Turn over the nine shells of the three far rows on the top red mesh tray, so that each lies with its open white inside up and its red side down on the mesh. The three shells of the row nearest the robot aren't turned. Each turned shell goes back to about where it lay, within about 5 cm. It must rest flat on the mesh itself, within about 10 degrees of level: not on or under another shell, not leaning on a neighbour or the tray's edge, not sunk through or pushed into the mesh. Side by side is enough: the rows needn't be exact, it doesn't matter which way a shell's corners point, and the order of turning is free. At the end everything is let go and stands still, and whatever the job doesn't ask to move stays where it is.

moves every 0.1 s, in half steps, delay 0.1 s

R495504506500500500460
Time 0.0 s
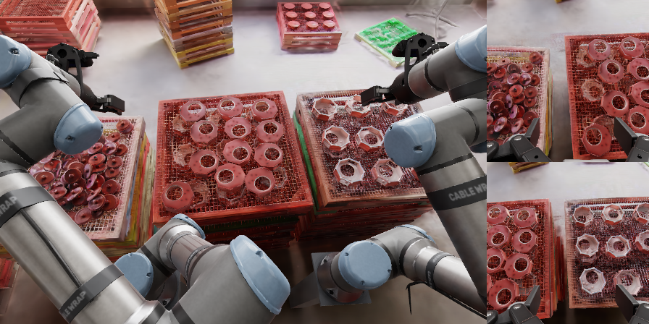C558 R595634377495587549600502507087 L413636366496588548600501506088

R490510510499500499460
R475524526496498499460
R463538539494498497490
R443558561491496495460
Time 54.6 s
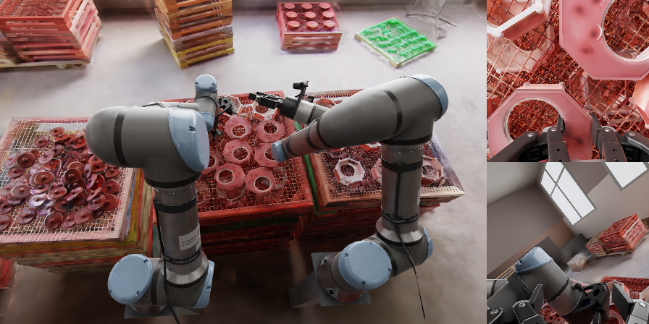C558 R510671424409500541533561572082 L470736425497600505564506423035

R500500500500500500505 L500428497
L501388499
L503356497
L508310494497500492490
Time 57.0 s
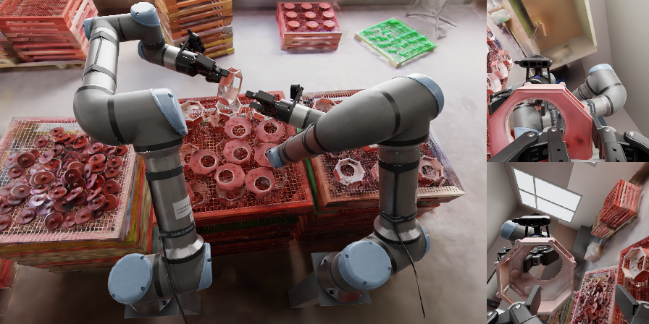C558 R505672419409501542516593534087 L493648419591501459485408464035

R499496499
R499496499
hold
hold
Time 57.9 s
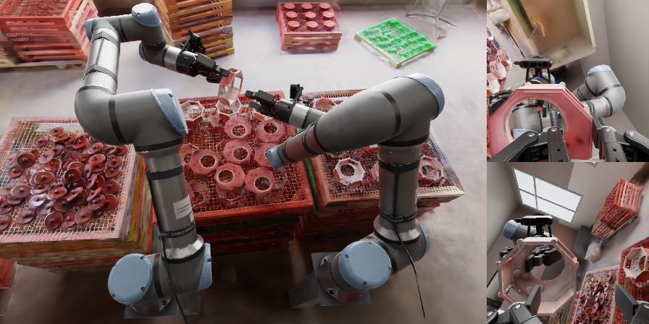C558 R505671419409501542516593534087 L493648419591500459485407466035

R454498514500500500460
R437500521
R438502522500500500460
R444504522500500500460
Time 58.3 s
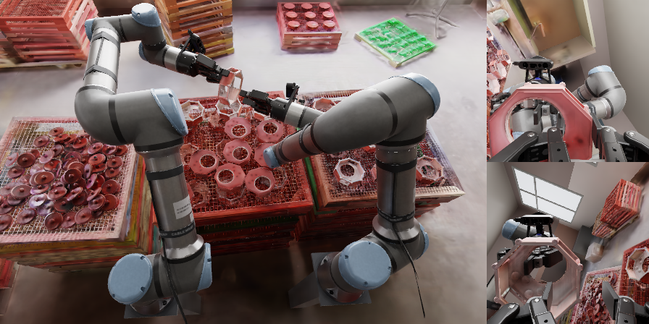C558 R501671420409500542516592534061 L493648419591500459485407466035

R461504515500500500460
R476504511499500499460
R486504506499500499460
R493504504499500499473
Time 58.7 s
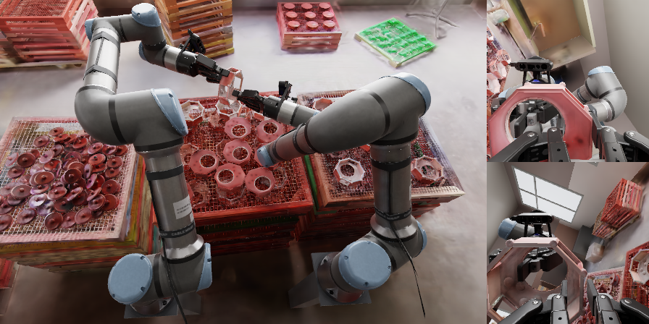C558 R495671422409500542516592534019 L493648419591500459485407465035

R496502502500500500487
R497500500500500500492
R497498500501500501495
R499498499501500501495
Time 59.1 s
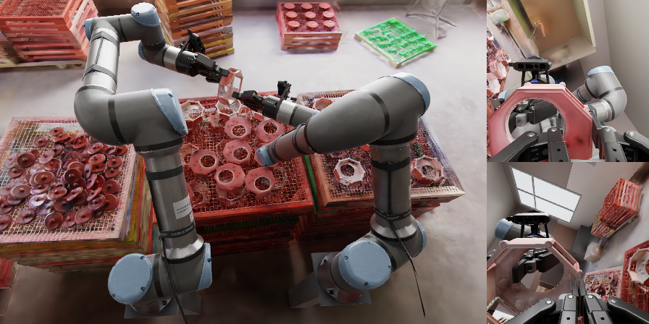C558 R495671423409501542517593534004 L493648419591500459485407465035

R499498499501500501495 L500502500499500499521
L500502500499500499521
L492502503500500500521
L483502509500500500521
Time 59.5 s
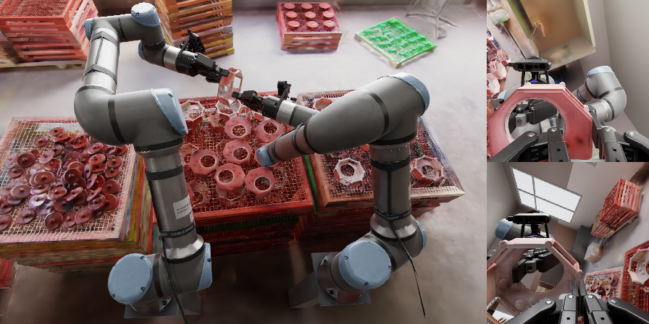C558 R494671423409501542517593534004 L493648419591500459485408465038

L465502517500500500514
L446502526
R499502501497500494495 L425502534499496499500
R496502502493498490495 L406502539499494499500
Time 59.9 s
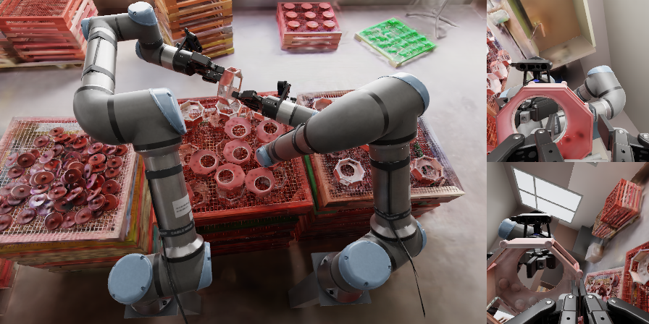C558 R494671423409500542516592534004 L489648420591500459485408465055

R490504502484500474495 L388502541499488499500
R484502499475500460495 L374502541499482499500
R477522498461500439495 L361502537500478500500
R470540497452502422495 L353502535500474500500
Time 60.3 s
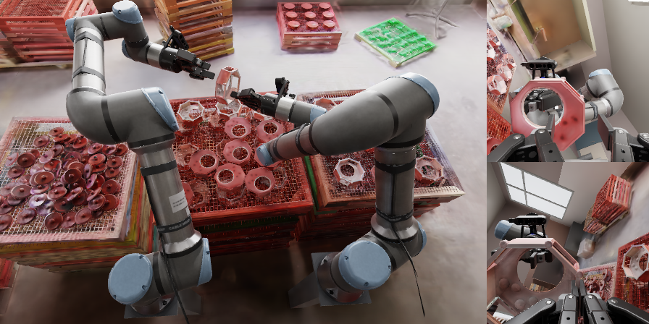C558 R493672423410511541525593529004 L477648425593500463486408464055

R463576496442504404495 L357502530500474500500
R459604494436504393495 L364502526500476500500
R453632495434506383495 L395502519500482500500
R449656496431508375495 L423502513500486500500
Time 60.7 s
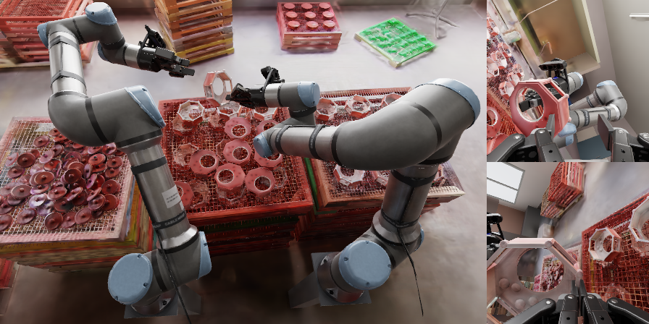C558 R488679424420549536555583509004 L460648429596500473490408463055

R443672496429510371495 L451502509499492499500
R439682498429512368495 L473502505
R441686499438512376495 L486502503
R443684499444510387495 L493502502
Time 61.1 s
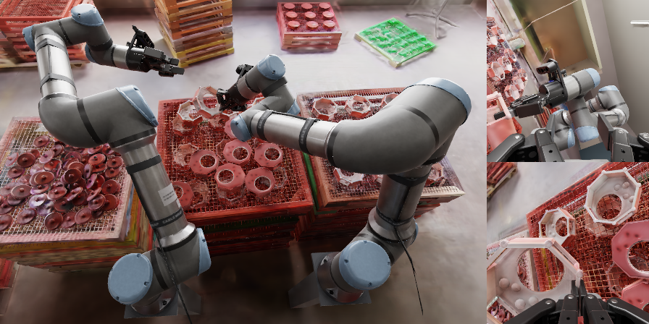C558 R481696425451585521585552488004 L452648430597500477491408463055

R456660497457508408495 L496502502
R467632497469506433495
R480592498482504458495
R490560499489502476495
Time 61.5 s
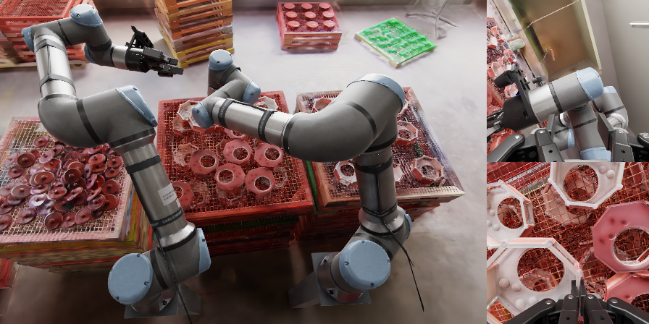C558 R475716425489599503597511478004 L452648430597500478491408463055

R496536499495500487495
R499520499497500494495
R500510500
R501506499
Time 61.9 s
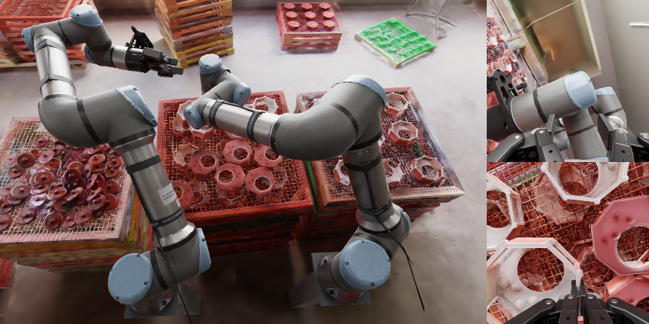C558 R474721425496600500597503478004 L452648430597499478491407463055

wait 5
R500504500
R499510501500500497495
R500524503
R499536504
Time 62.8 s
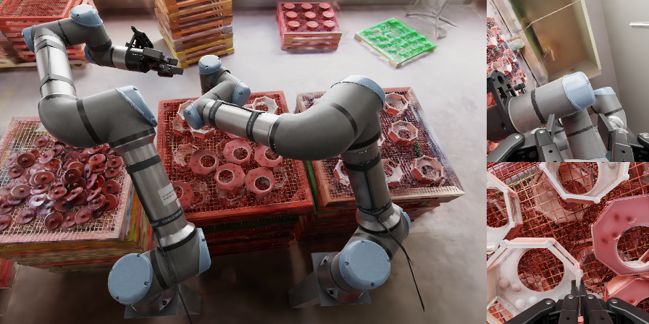C558 R474723425497600500597503478004 L452648430597499478491407463055

R496544504
R496552504
R497552503
R497552503
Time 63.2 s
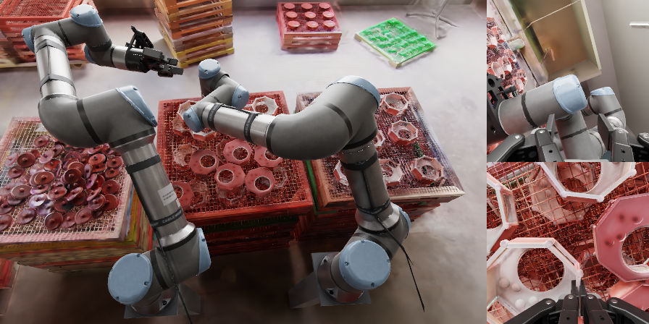C558 R474727426498600500597502478004 L452648430597499478491407463055

R497544503
R497538503
R499528501
R499520501
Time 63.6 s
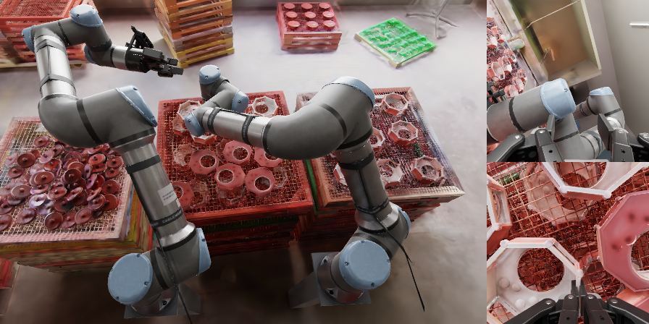C558 R474733426498600500597502478004 L452648430597499478491408463055

R499512501
R499508501
R499504501
hold
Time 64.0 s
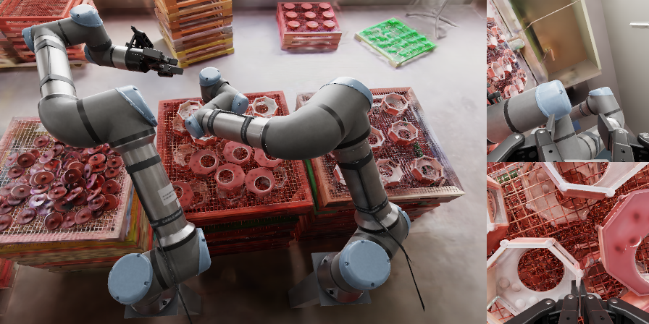C558 R474735426498600500597502478004 L452648430597499478491408463055

hold
hold
hold
R500500500500498500534
R500498500500498500534
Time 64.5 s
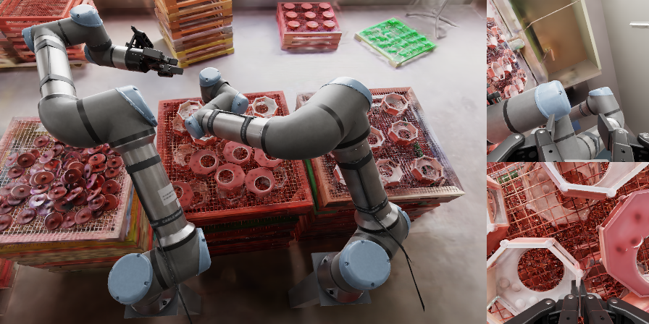C558 R474735426498600500597502478004 L452648430597499478491408463055

R500492500500498500534
R500484500500500500534
R503466500500500500524
R501448501500500500509
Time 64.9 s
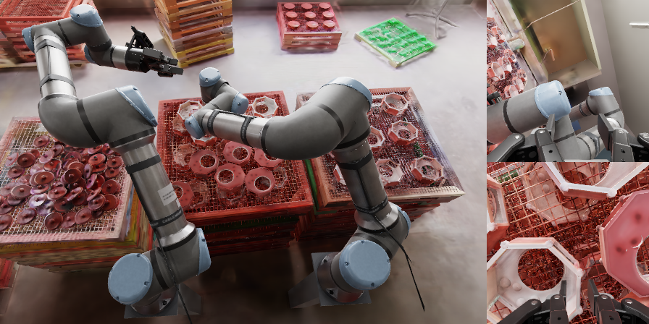C558 R474735426498600500598501478033 L452648430597499478491408463055

R506436503
R509432505503498500500
R526446510504494498500
R543460518507488496500
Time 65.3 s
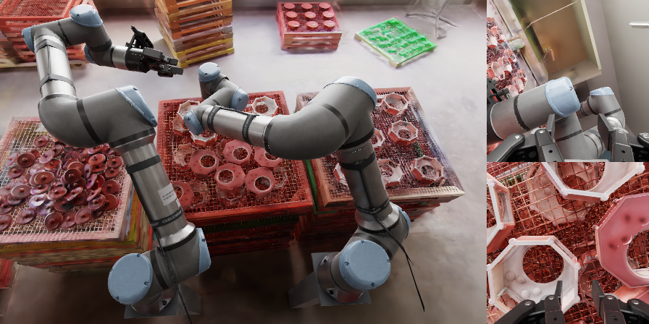C558 R474729426499600500598501479038 L452648430597499478491408463055

R560476523508484494500
R573488527510482493500
R570494525510482493500
R565496525508484494500
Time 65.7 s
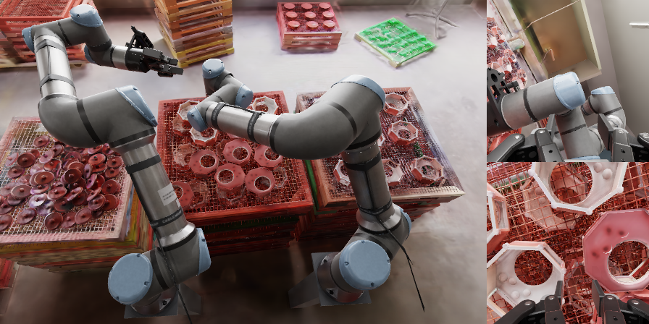C558 R480726428501600503599499485038 L452648430597499478491408463055

R546496518507488496500
R532494513504492498500
R517494508
R510494504
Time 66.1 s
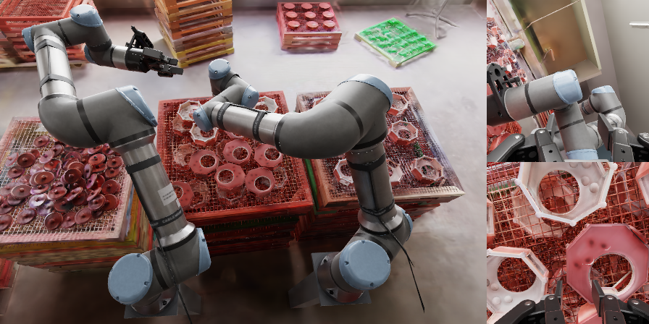C558 R486726430503600506600498490038 L452648430597499478491408463055

R506494503
R503494503
R501494501
R501496501
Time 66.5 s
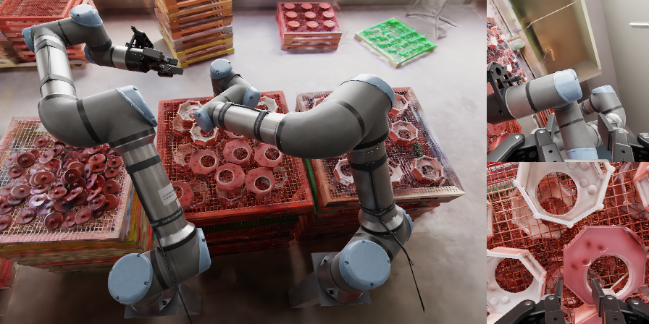C558 R487726431503600506600498491038 L452648430597499478491408463055

hold
hold
hold
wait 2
R499508501500500500510
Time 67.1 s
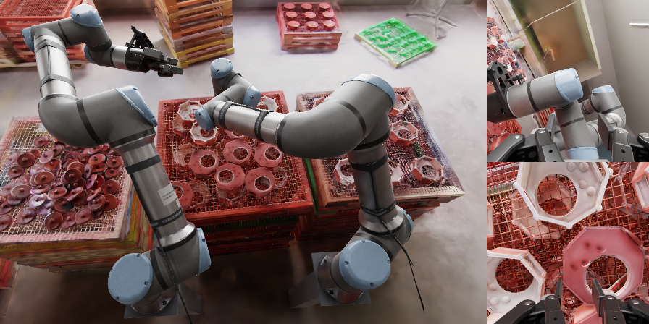C558 R488726431503600506600498491038 L452648430597499478491408463055

R499516501500500500510
R500534503500498500510
R503552503500498500510
R504560504
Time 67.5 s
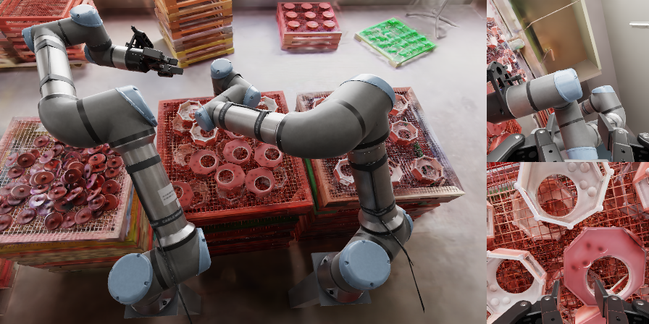C558 R487726431502600507600498491044 L452648430597499478491408463055

R504560504
R503550503
R501542501
R501530501
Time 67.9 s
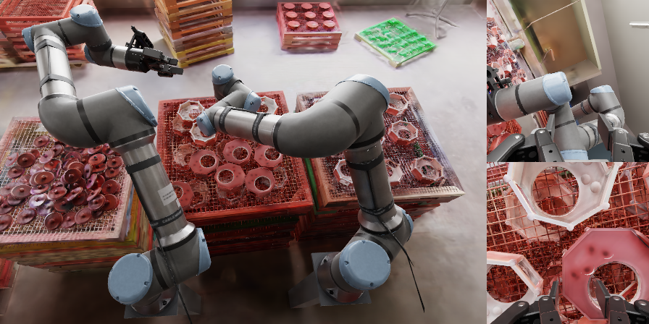C558 R488733432502600507600499492048 L452648430597499478491408463055

R501520499
R501514499
R501510499
R501508499
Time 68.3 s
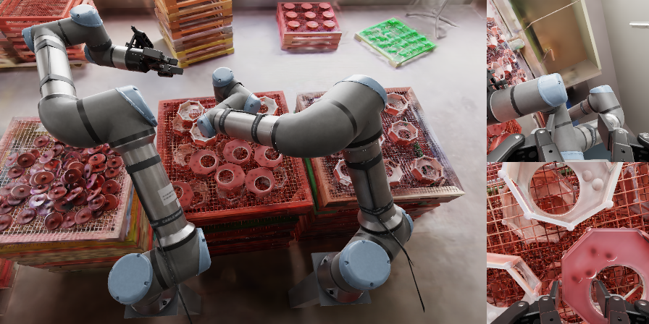C558 R488735432502600507600499492048 L452648430597499478491408463055

R501506499
R501506499
R500504500
hold
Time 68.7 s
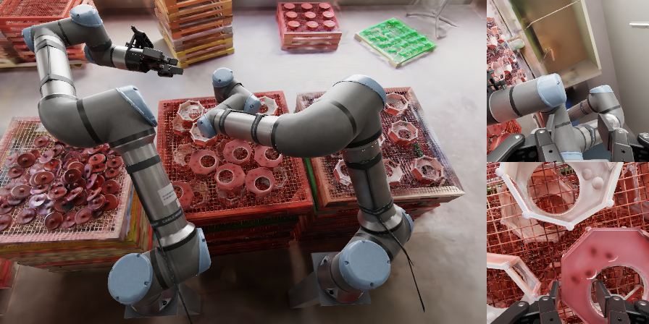C558 R488736432502600507600498492048 L452648430597499478491408463055

hold
hold
hold
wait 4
R500500500500500500460 L500500500500500500532
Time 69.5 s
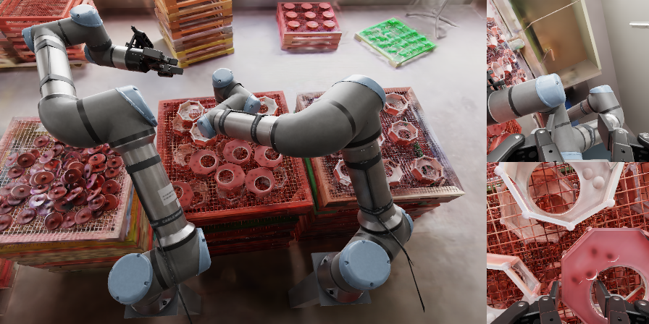C558 R488736432502600506600498492048 L452648430597499478491408463055

R500500500500500500460 L500500500500500500532
R500500500500500500460 L500500500500500500532
L500500500500500500532
R501492499500500500463 L500500500500500500518
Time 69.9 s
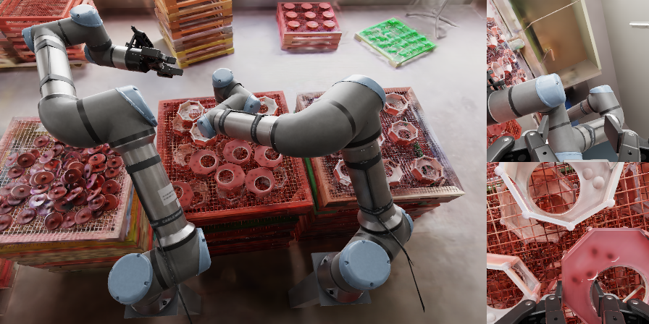C558 R488736432502600506600498492035 L452648430597499478491408463077

R501484499500500500466
R500458497500500500466
R500434497500500500466
R497398497
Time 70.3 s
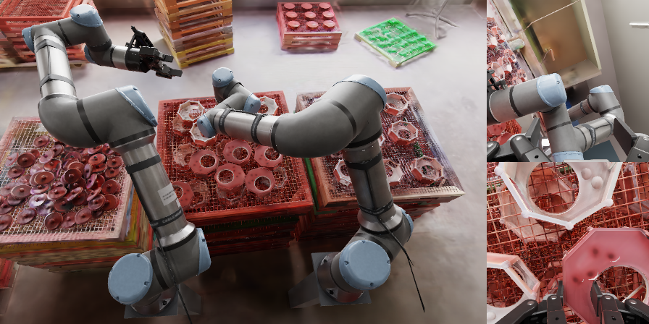C558 R488735432503600506600498492034 L452648430597499478491408463087

R497372494
R498334490505494510490
R498304485509488517490
R499278475518474533490
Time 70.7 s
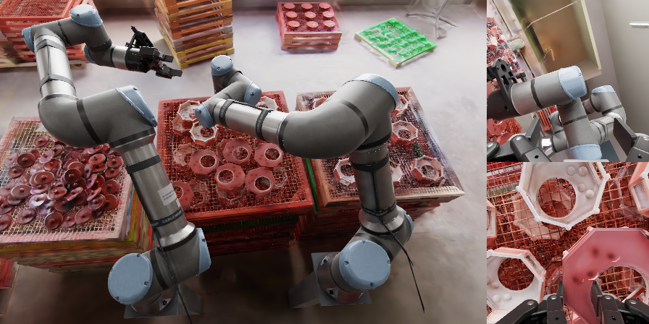C558 R488720431502600507600499492034 L452648430597499478491408463087

R502260466527462544490
R507264452542446561490 L507502498496500502500
R511272439556432575490 L513504498493502502500
R515304432572424584490 L534508496482506505500
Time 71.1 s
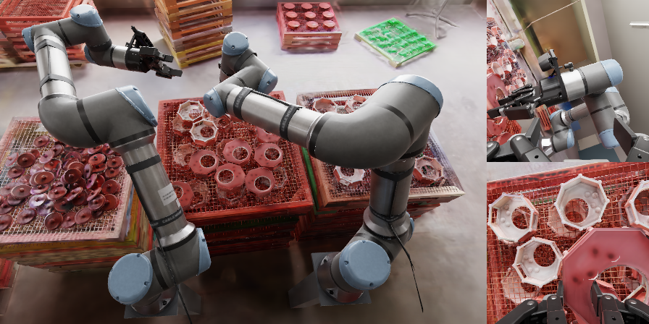C558 R488693428483597515598516508034 L452648430597499478491407464087

R519332424586420589490 L551512495473510508500
R520380423602424590490 L573518492462516511500
R520416426606432586490 L590524491454520514500
R518448437590448568490 L575522493462516511500
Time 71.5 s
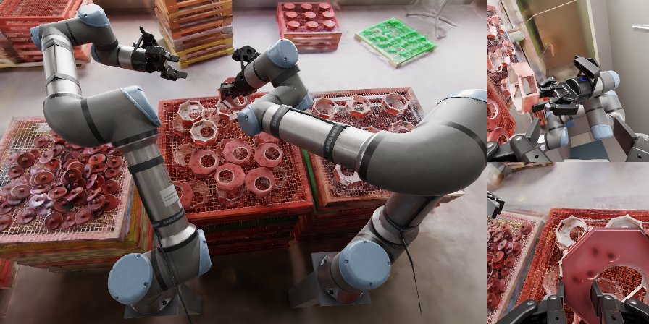C558 R488673420443576532579541546034 L457649429597500474492404474087

R516476439597454566490 L586526490459518514500
R515494443598460565490 L597526487455518516500
R513506451582470552490 L580522487465514514500
R510512457580478550490 L589522484464514515500
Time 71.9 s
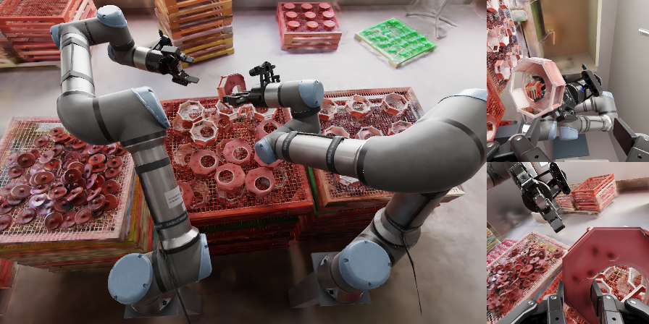C558 R489669414419543540556537574034 L468652428594500467497400491087

R507516460578482548490 L593522483464514515500
R506516467564488540490 L589520481469512512500
R505516474552492532490 L583516482473510511500
R504512481535494521490 L562510484483508506500
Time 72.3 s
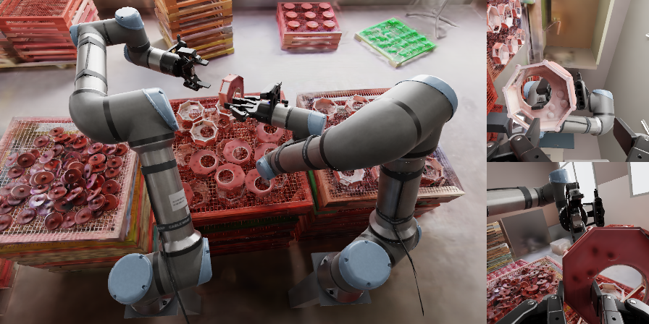C558 R490670410410512542544521587034 L479654426592500461503400506087

R502508489522496512490 L545506487490504505500
R501504493512498508490 L528502491494502503500
R501502496507500504490 L515500495
L508500497
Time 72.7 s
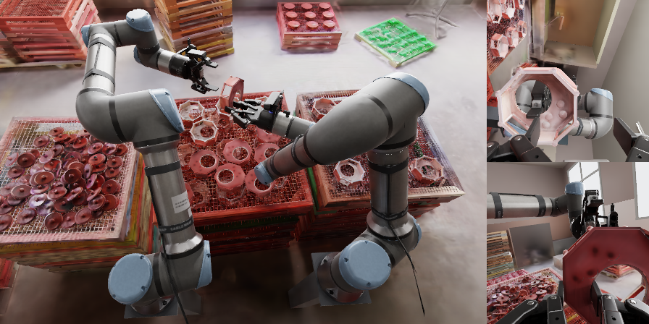C558 R490671409409501541541514590034 L485655424591500459505401512087

L504500498
hold
hold
hold
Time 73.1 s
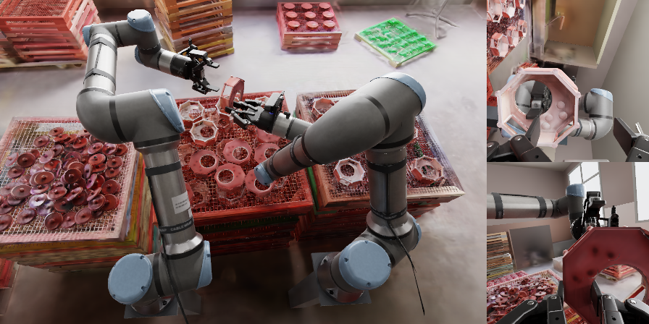C558 R490671409409500541541513590034 L485655424591500459505401513087

hold
hold
L511498497501500499460
L522498494501500499460
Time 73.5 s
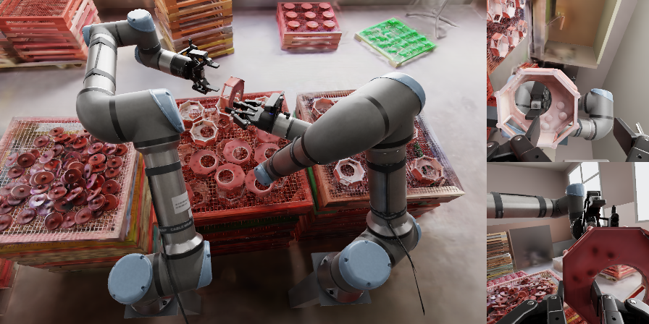C558 R490671408409500542541513590034 L486655424591500459505401513087

L541498486501500499460
L555498480
L553498481500500497460
L547500481499500499460
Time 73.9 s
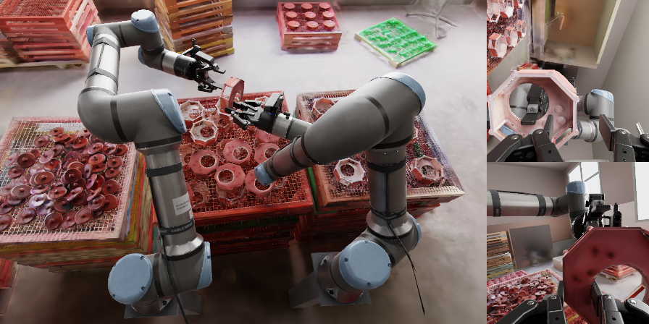C558 R490672408409500542541513590034 L490655423591500459505401512053

L532500486499500499460
L520500491500500500460
L510500495500500500467
L504500498500500500481
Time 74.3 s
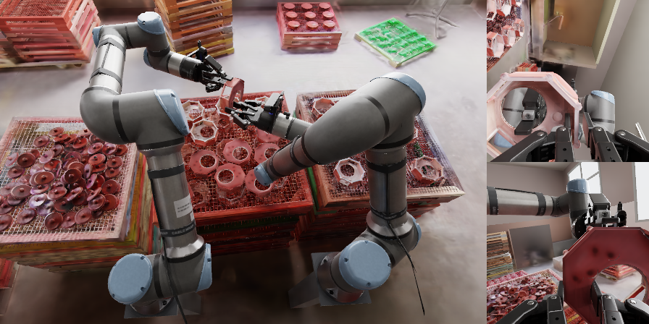C558 R490671408409500541541513590034 L494655421591499459505401513014

L503500500500500500492
L500500500500500500493
L500500500500500500495
L500500500500500500495
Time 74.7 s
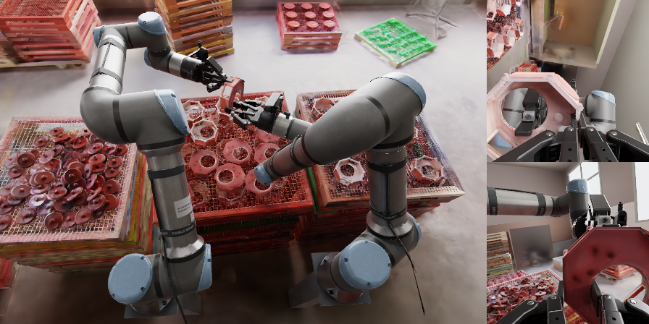C558 R490671408409500541541513590034 L495655421591499459505401512005

R500502500500500500521 L500500500500500500495
R500500500500500500521
R508500497500500500521
R517500494500500500521
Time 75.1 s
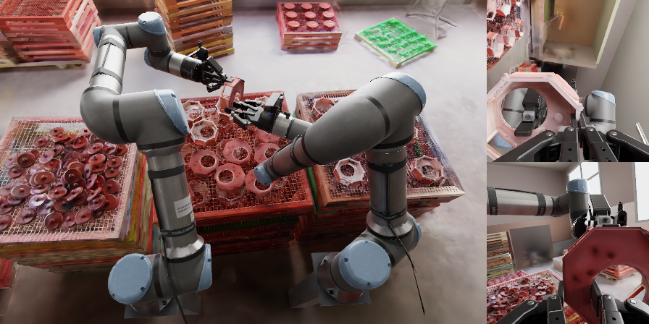C558 R490671408409500541541513590035 L495655421591499459505401512005

R538502486499500499519
R555500480
R586500493500506500500 L503500500504500504495
R612500509500512500500 L506500500512500508495
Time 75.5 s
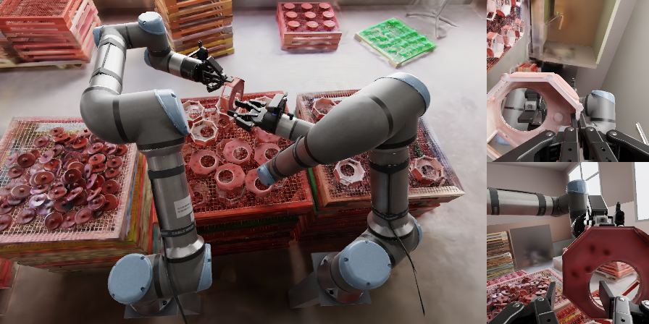C558 R493671407409500541541513590055 L495655421591499459505401512005

R657500546500524500500 L514502500525500520495
R691500577500536500500 L520506499539500531495
R725500599500546500500 L531528499560502550495
R750500608500552500500 L541548500576504565495
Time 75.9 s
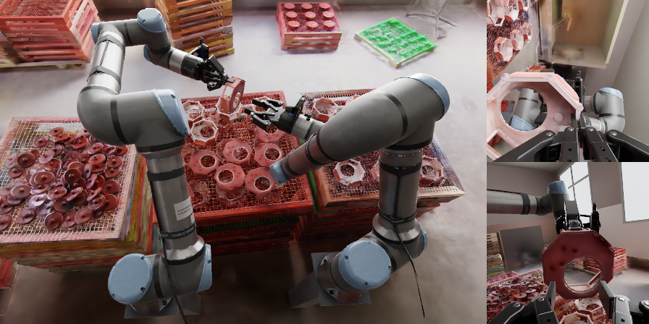C558 R511671412413500549549513586055 L496656421591510459512401503005

R747500596500552500500 L547590503590512579495
R739500584500548500500 L550622505599518590495
R689500559500538500500 L547664511604528600495
R641498539500528500500 L546700515608536610495
